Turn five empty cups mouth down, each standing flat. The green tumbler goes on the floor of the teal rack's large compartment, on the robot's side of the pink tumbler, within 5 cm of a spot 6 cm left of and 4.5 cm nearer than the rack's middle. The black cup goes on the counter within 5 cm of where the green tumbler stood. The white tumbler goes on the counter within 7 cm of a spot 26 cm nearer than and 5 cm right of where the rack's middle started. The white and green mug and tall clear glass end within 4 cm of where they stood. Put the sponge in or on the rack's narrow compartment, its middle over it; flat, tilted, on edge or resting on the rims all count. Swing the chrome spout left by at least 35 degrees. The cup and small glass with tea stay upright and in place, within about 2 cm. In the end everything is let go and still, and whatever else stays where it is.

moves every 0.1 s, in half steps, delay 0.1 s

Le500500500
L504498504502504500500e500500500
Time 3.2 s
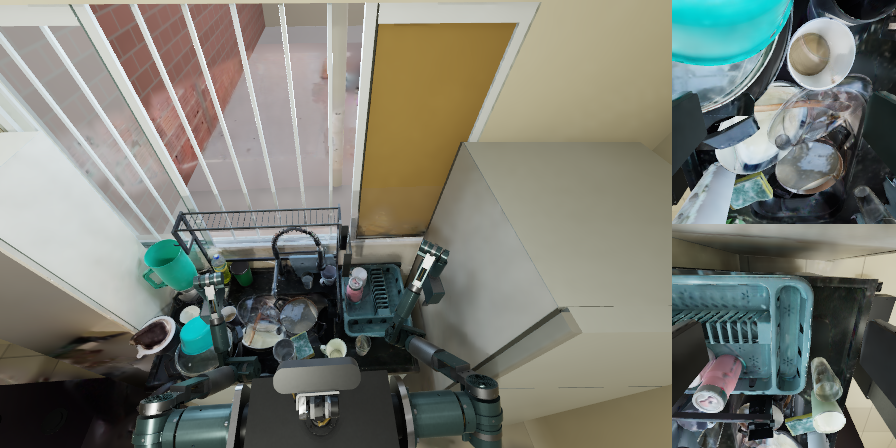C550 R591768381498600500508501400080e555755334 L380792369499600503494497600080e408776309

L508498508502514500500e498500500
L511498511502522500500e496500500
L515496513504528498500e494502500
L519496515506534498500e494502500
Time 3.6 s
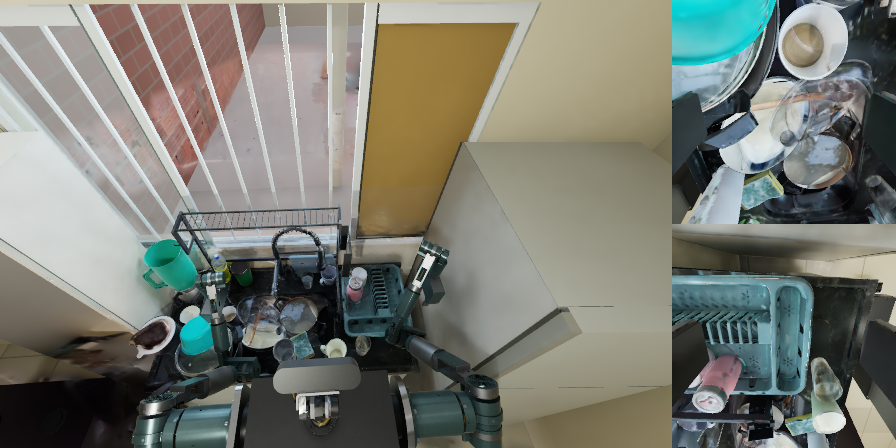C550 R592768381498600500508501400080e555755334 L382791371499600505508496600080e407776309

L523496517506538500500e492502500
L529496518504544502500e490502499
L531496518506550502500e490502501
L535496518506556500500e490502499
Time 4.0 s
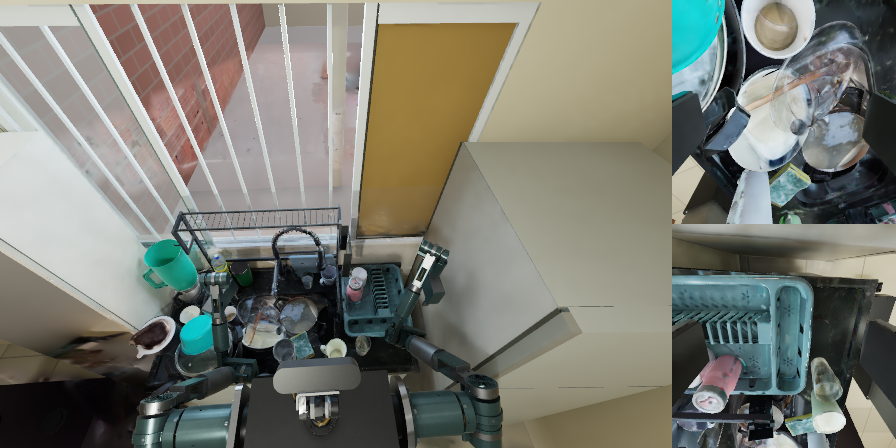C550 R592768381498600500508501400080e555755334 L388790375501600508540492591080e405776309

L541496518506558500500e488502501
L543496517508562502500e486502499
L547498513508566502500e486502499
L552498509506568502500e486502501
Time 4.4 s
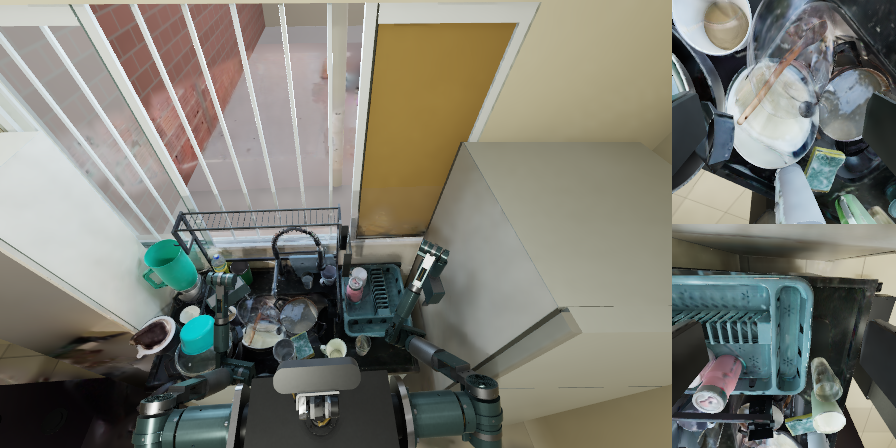C550 R592768381498600500508501400080e555755334 L398790379505599512579489561080e402777309

L554500505506570502500e486502501
L556502501506572502500e486502499
L558502497506574502500e484502499
L558504493508576500500e484502499
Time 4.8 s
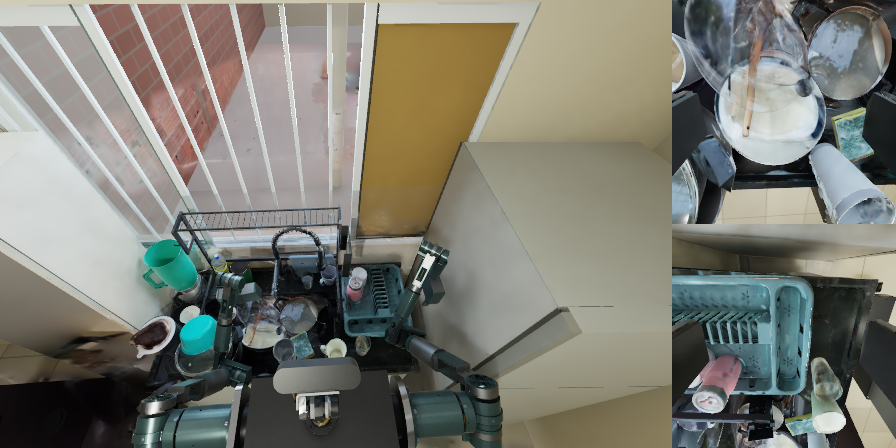C550 R592768381498600500508501400080e555755334 L411790380511599512599488508080e399777309

L559508488506576500500e484504497
L559508482506574500500e486502499
L560508476506574498500e486502497
L558512471504574498500e486502497
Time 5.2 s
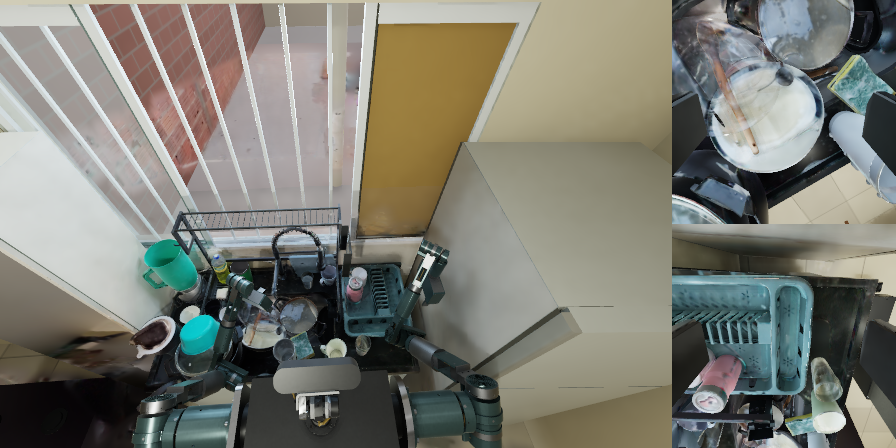C550 R592768381498600500508501400080e555755334 L424792376517598508585489449080e396777309

L556512467506572498500e486502499
L552512463506570496500e486502497
L548514461504568496500e488502499
L547514459502564496500e490500499
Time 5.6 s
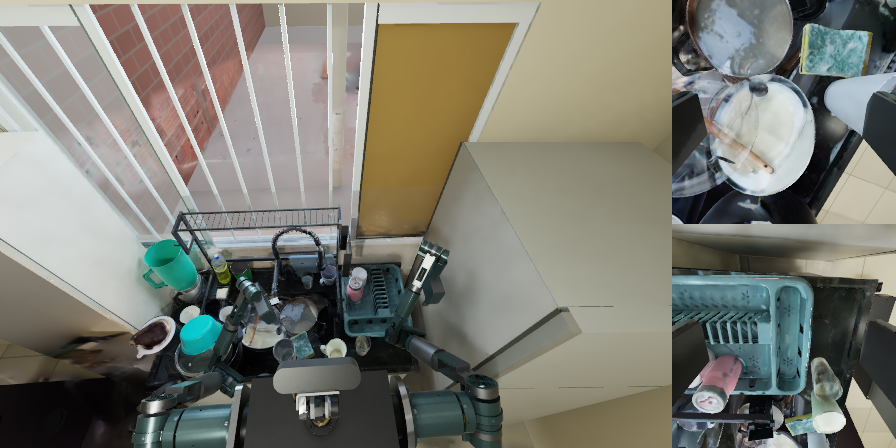C550 R592768381498600500508501400080e555755334 L437795368522598500544490411080e392778308

L543512456502562494500e490500499
L539512458502558492500e490500499
L533512458500554494500e490500499
L529510458500550494500e492500500
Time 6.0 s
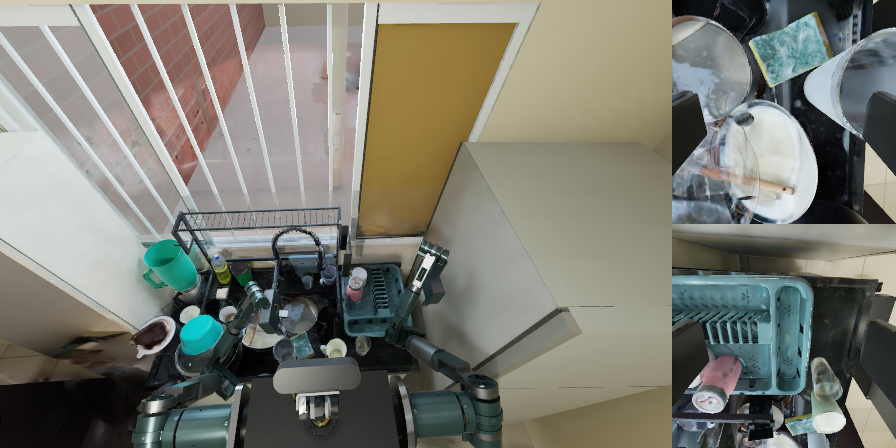C550 R592768381498600500508501400080e555755334 L446798358524597490496491400080e390778308

L526508462500544492500e492502498
L522508465500538492500e492502498
L518508469500532494500e494502498
L516506473500528494500e494500498
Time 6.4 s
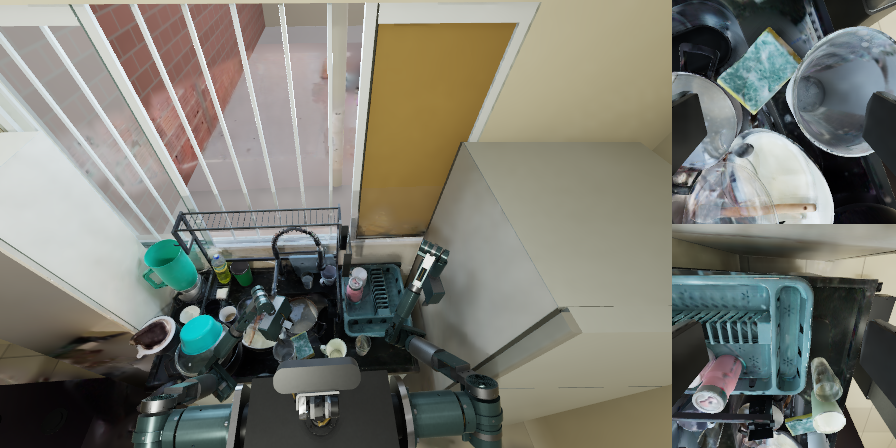C550 R592768381498600500508501400080e555755334 L451800350525595482463492407080e388778308

L511504479500522496500e496500500
L507502484500514498500e498500500
L506500492500508498500e500500498
Le500500498
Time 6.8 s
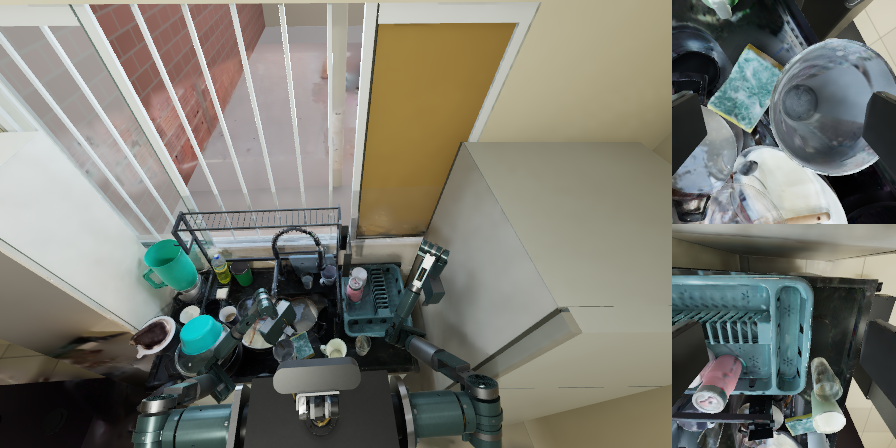C550 R592768381498600500508501400080e555755334 L453801345524595478449493414080e387778308

hold
hold
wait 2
L504510502500500498460
L506522500500500498460
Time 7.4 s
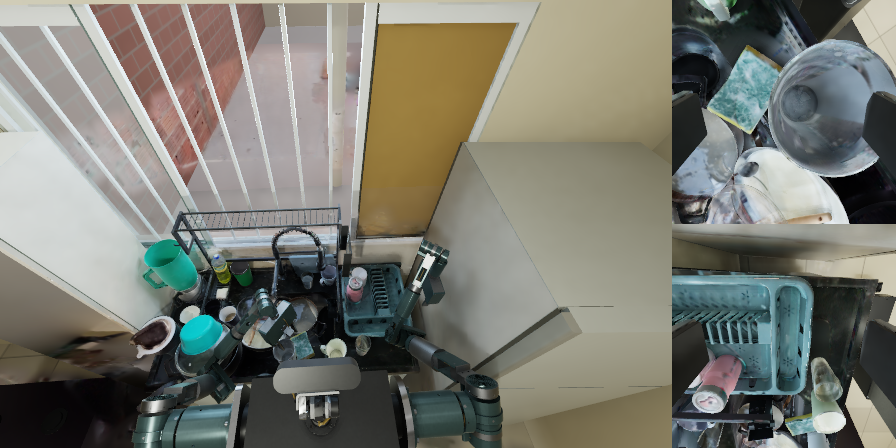C550 R592768381498600500508501400080e555755334 L454802345524594478448493415069e387778308

L506526500500500500477
L506520500500500502490
L502520500
L500524500
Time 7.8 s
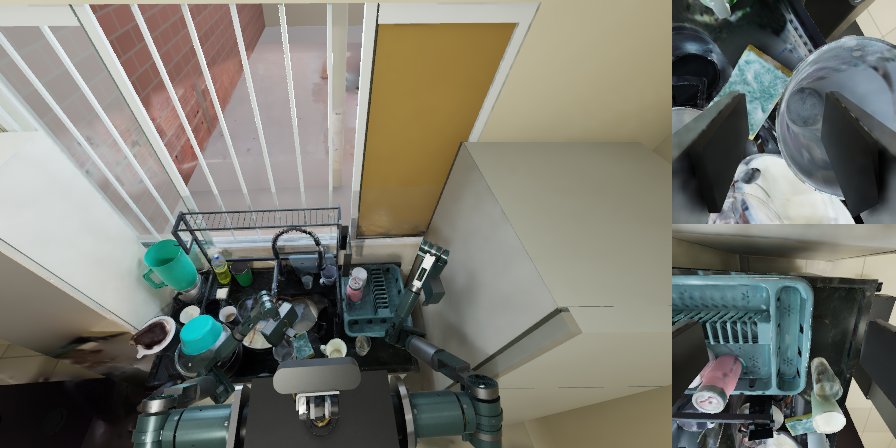C550 R592768381498600500508501400080e555755334 L455806345524594478448493415036e387779306

L500524498
L500522498
L500520498
L500518500
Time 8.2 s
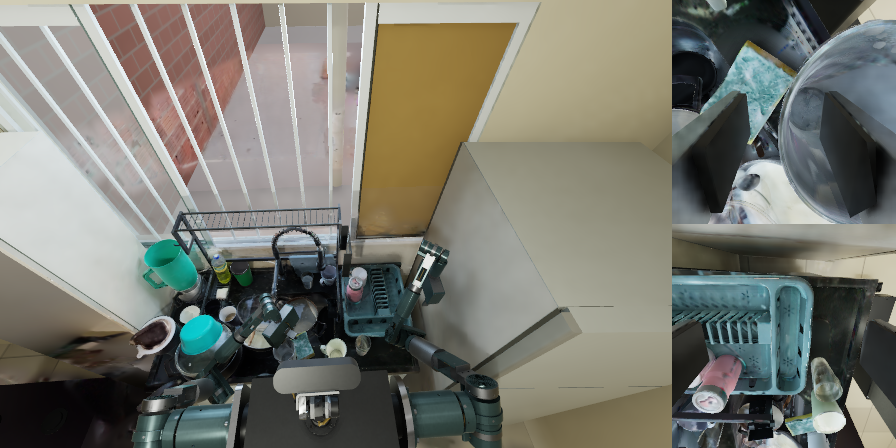C550 R592768381498600500508501400080e555755334 L455811345524594478448493415035e386780304

L500512500
L500508500
L500508500
L500504500500500500465
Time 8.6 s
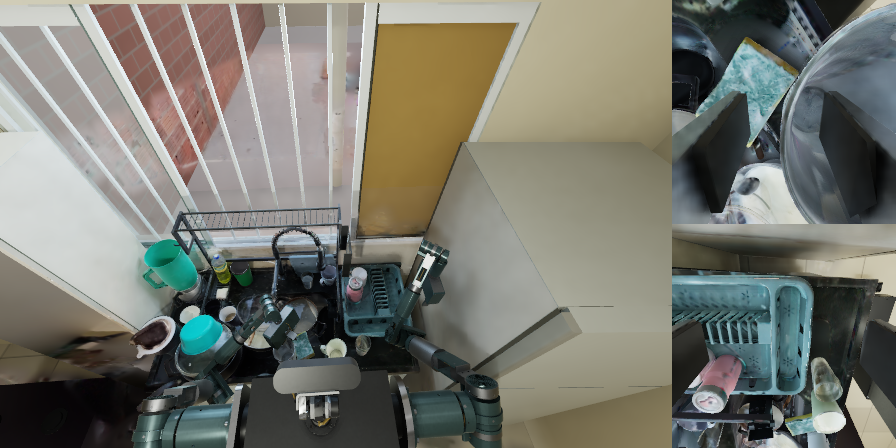C550 R592768381498600500508501400080e555755334 L455814345524594478449493415035e386780304

L500500500500500500465
L500500500500500498488
L500500500500500500495
L500500498500500500495
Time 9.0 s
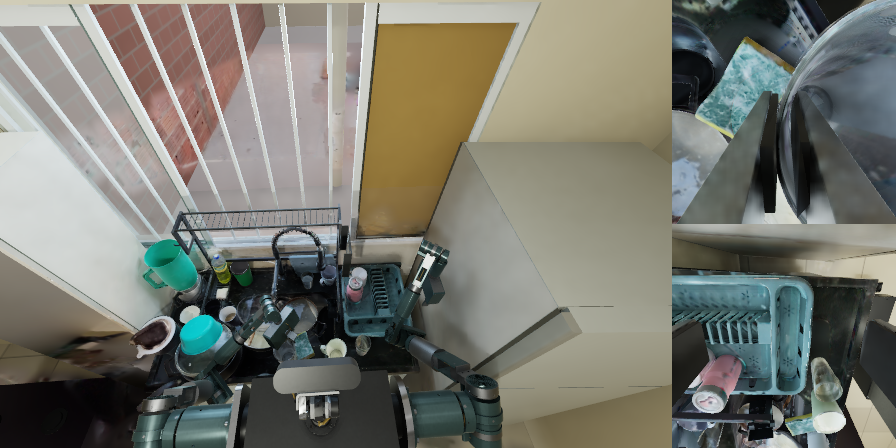C550 R592768381498600500508501400080e555755334 L455814345525594478448493415006e385780303

L500500500500500500495
L500492500
L502484500
L500478500
L500472500
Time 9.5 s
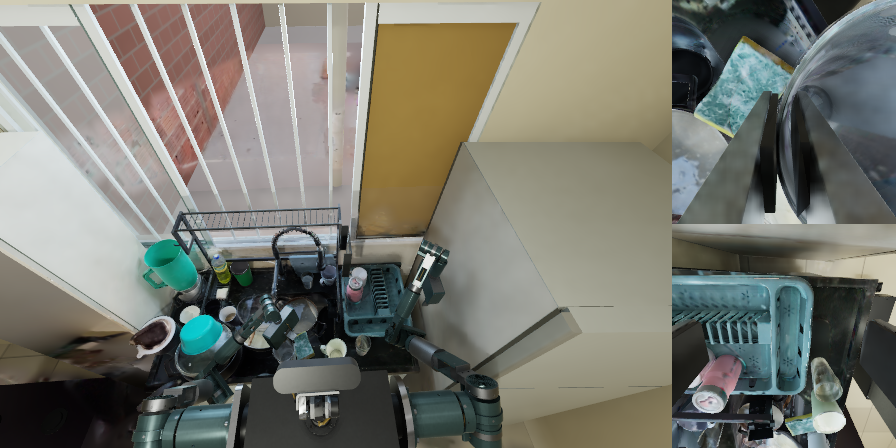C550 R592768381498600500508501400080e555755334 L455813345524595477448493415006e386780304

L502472502
L502478502
L500490502
hold
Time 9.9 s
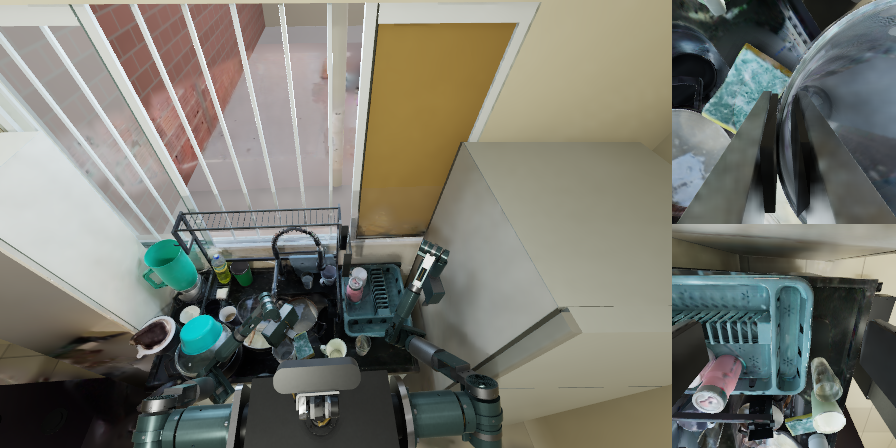C550 R592768381498600500508501400080e555755334 L455808345524595478448493415006e387779306

hold
hold
L504468502e509494513
L510400509500498498495e535474544
L509354511e552460565
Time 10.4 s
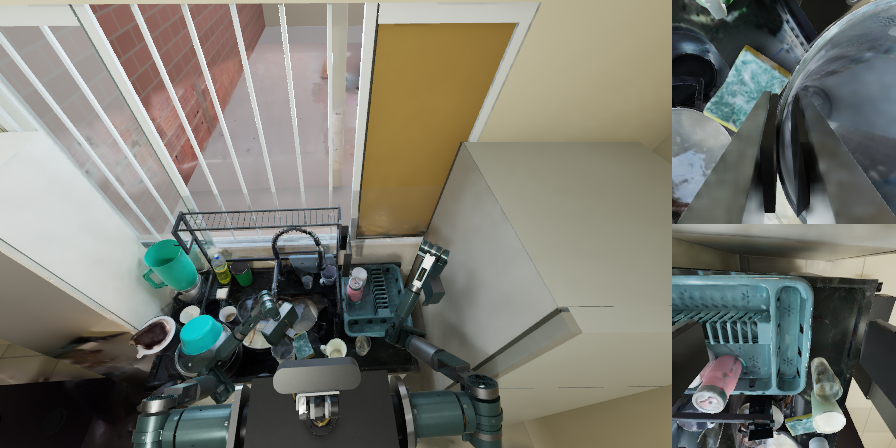C550 R592768381498600500508501400080e555755334 L455802345523594477448492415006e389778308

L506382508e545462555
L504450506e521482523
L502490504
hold
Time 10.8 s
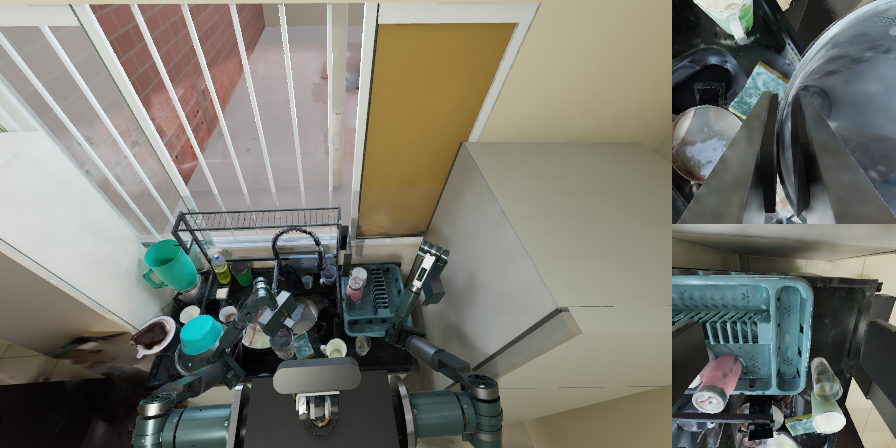C550 R592768381498600500508501400080e555755334 L456783347525594478449493414005e396772317

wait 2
L508504498496496498495e502502498
L528510496487484489495e505510488
L552516495473468478495e508520474
L570520498458454469495e510528461
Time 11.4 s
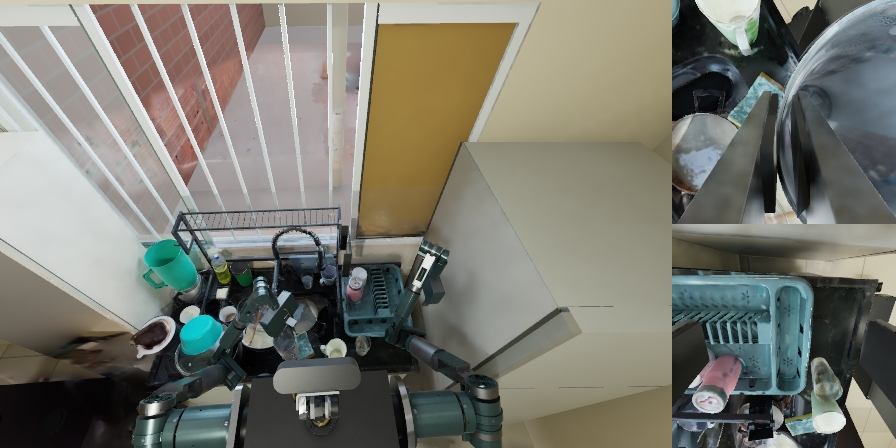C550 R592768381498600500508501400080e555755334 L461784346533591474456490411005e396774314

L582516507444442463495e513532449
L583512519432430458495e516536439
L576508539421422455495e516536429
L559508560410420457495e520534427
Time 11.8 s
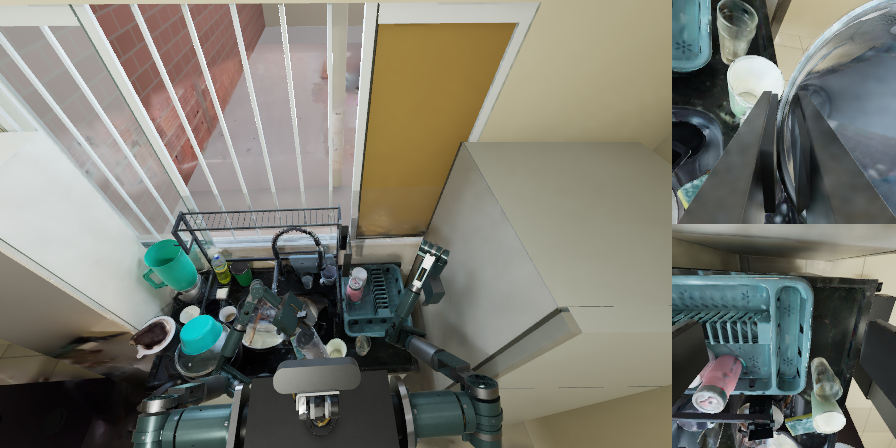C550 R592768381498600500508501400080e555755334 L479786350572559465493455411005e399780303

L531514578406422456495e523530425
L503526590404424456495e521526425
L476544593406428458495e520520427
L457558584416438463495e520516433
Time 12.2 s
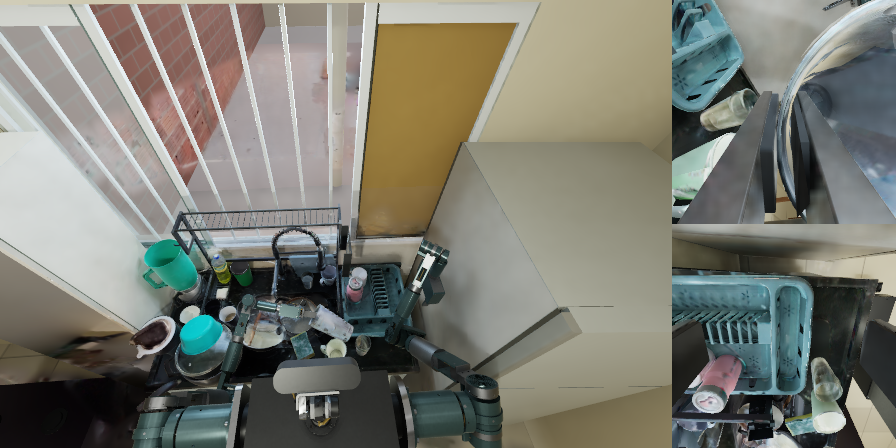C550 R592768381498600500508501400080e555755334 L484790369599512494509406466005e404786288

L448564567430450468495e515510447
L453556547447462475495e512506459
L470536524471478486495e508504474
L490514507490492495495e503502490
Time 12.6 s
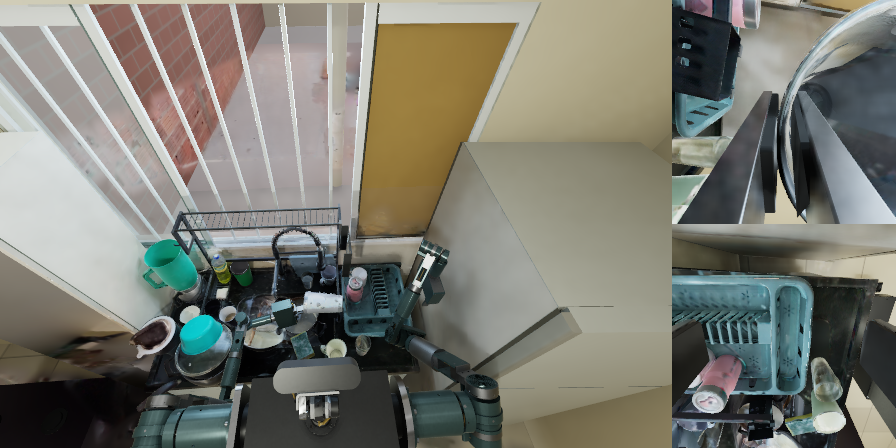C550 R592768381498600500508501400080e555755334 L474802382596496529492401513005e407789278

hold
hold
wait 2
R504504502500502496500e500506496
R516516507503506484500e501520482
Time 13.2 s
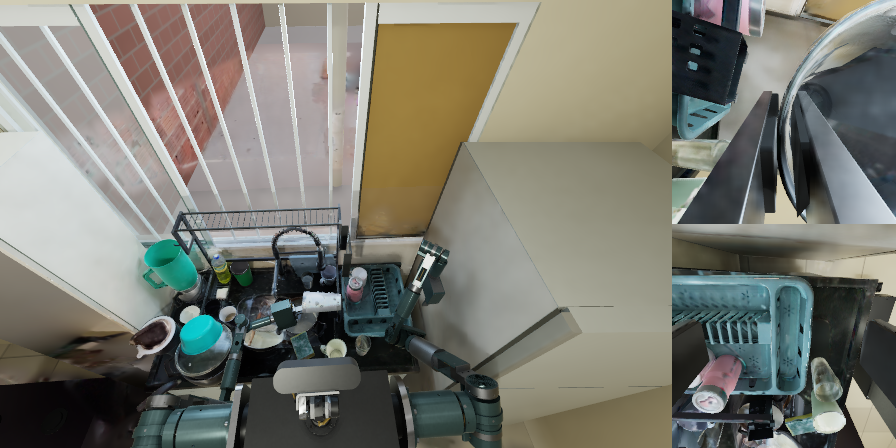C550 R592768381498600500507501400080e555756333 L473803382595495531490402516005e407789276

R529532512506510468500e502538464
R537540516509510454500e505554444
R535540522515508447500e508564428
R522534529523504443500e509568414
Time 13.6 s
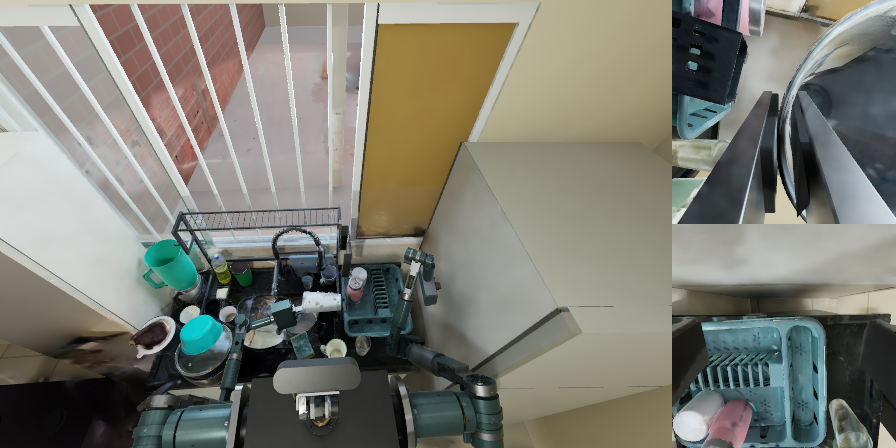C550 R599775384526596507500507400080e556764324 L473803382595495531490402516005e407789276

R502528534529496444500e512566401
R472522538537486450500e515562391
R438516536541476458500e515554385
R406512528540470468500e517542385
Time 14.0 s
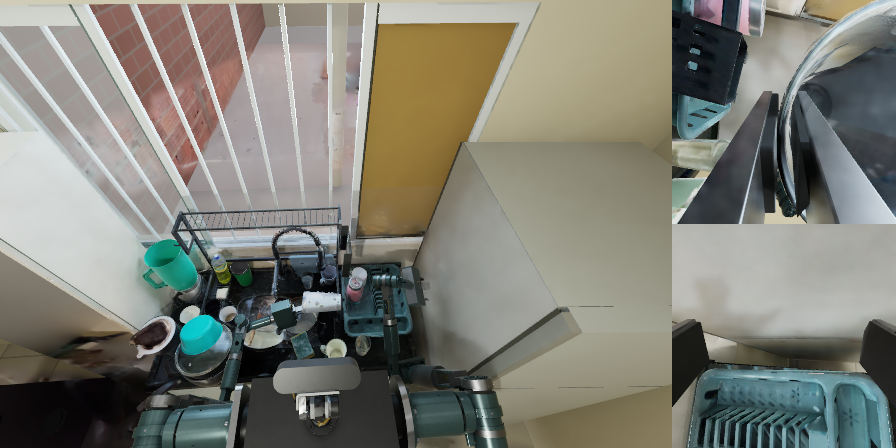C550 R597779393560573533512532406080e558778303 L473803382595495531490402516005e407789276

R383510517539466480500e517532391
R374510504535462490500e516522401
R380508493526466498500e515514417
R403506486518474501500e512508441
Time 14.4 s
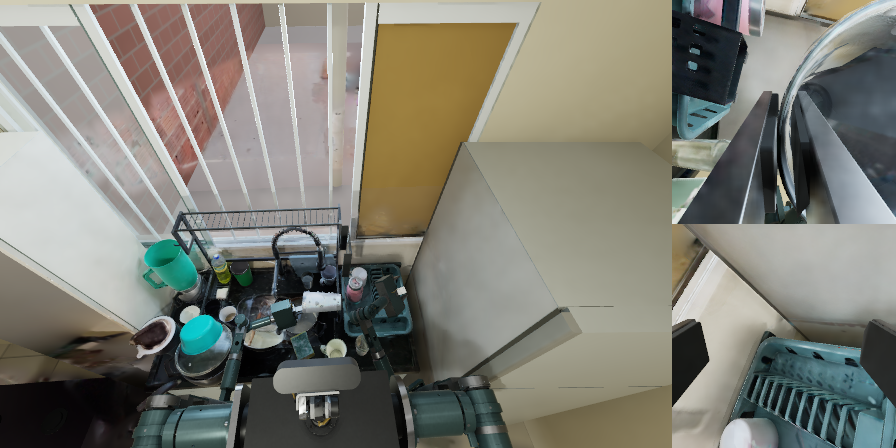C550 R572780397555550566540554426080e561784282 L473803382595495531490402516005e407789276

R441504488510484501500e506504464
R478502495504494500500e503500486
R498502498
hold
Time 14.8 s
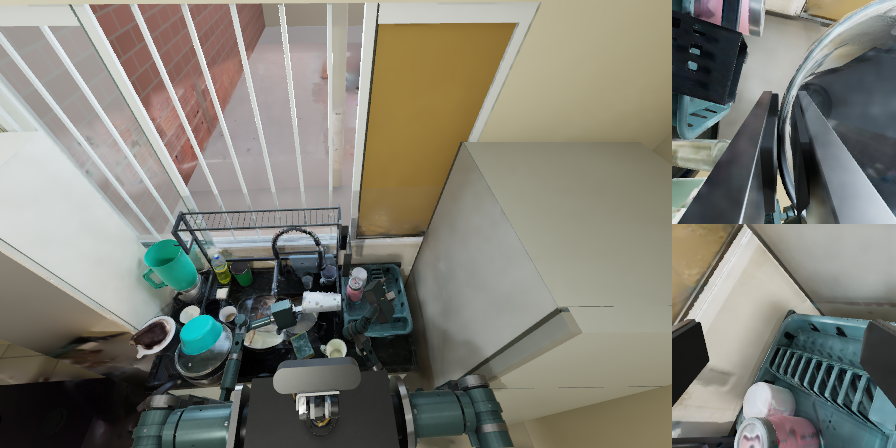C550 R561780395548545575547559434080e563785274 L473803382595495531490402516005e407789276

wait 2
Re498500500
R500498506504500502500e498500496
R497496514510498505500e498500492
R495494518512496505500e499500486
R495494520516494507500e499500482
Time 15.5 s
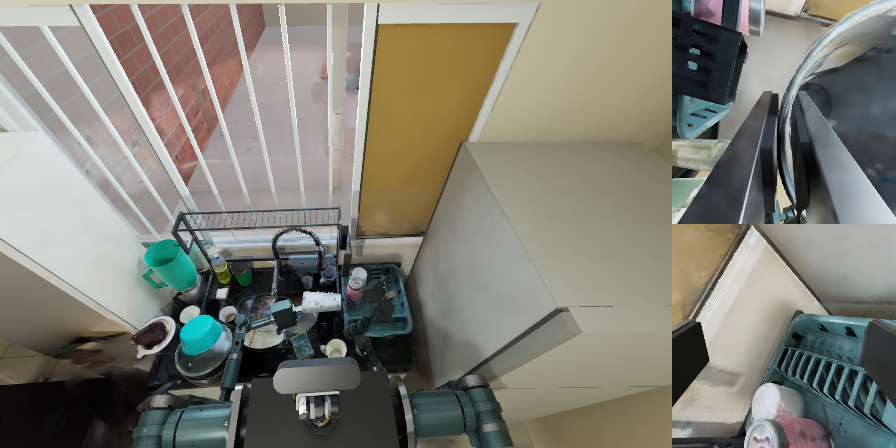C550 R560779398546542578546564438080e563785273 L473803382595495531490402516005e407789276

R493492524519494509500e501500478
R491492523519492509500e499500476
R486490525521490509500e500498472
R483492523523488511500e500498470
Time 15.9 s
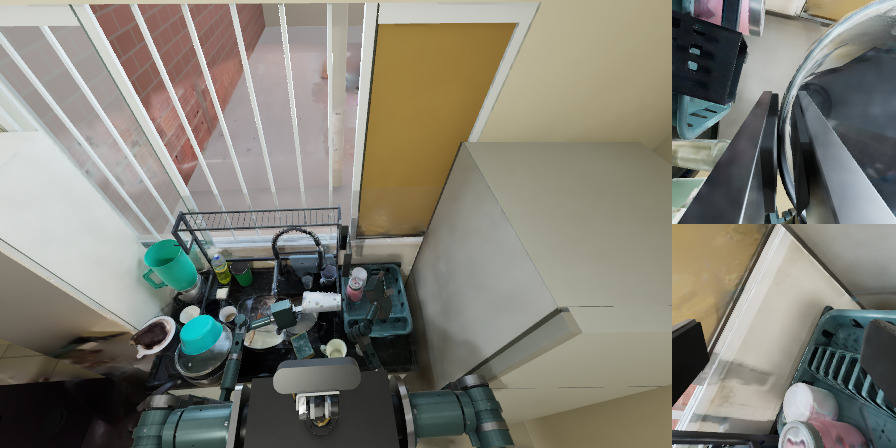C550 R558776403538532587545576452080e563785268 L473803382595495531490402516005e407789276

R477494521523484513500e500498466
R475494517521482515500e500496466
R469496510519480515500e498496464
R464500506519478515500e498494464
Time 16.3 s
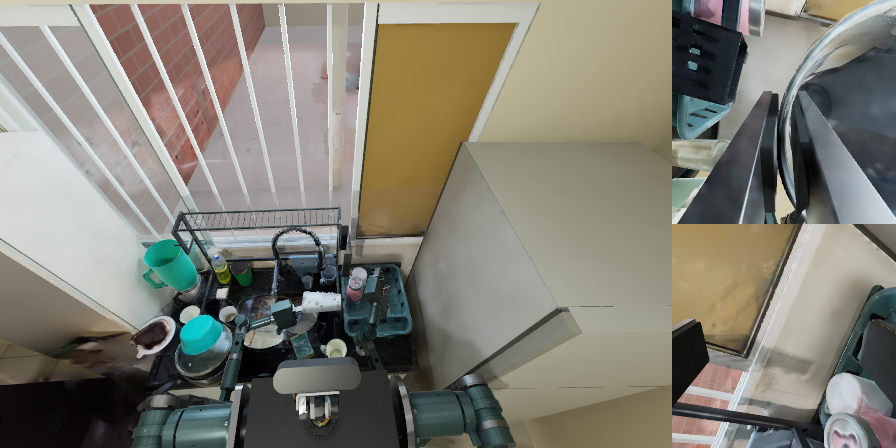C550 R552774408523519596541587473080e563784261 L473803382595495531490402516005e407789276

R460506500515474517500e500494464
R456510493513472517500e500494464
R453512485511472517500e500492464
R451520477505472516500e500492464
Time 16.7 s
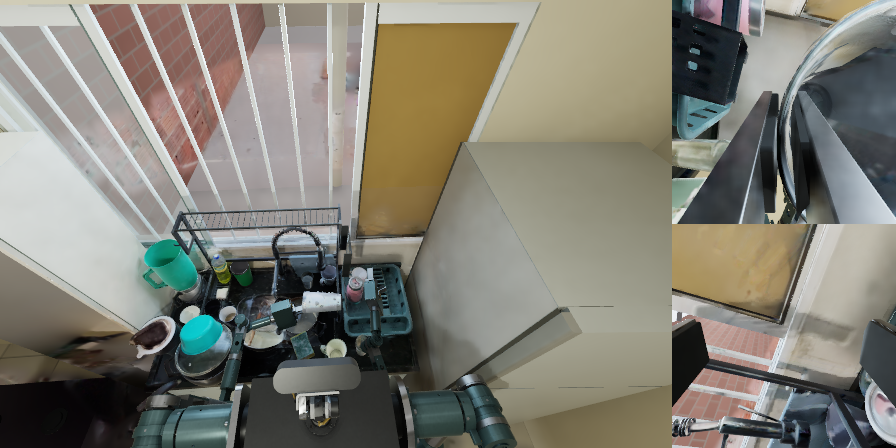C550 R541774408500508600532595493080e563783253 L473803382595495531490402516005e407789276

R450524473503470516500e500490466
R448528467501470516500e500490468
R450530461497472516500e500490468
R452530457495472514500e498490470
